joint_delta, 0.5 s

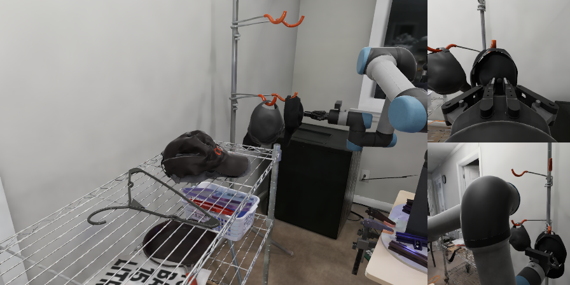R joints -236 -19 98 -259 -22 0, 618 -267 27, 98 20 0, 20 -98 0, 19. Camera 38 1210 406, 60 -72 -34, -77 -64 0

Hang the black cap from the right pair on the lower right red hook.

R507510490500493500481
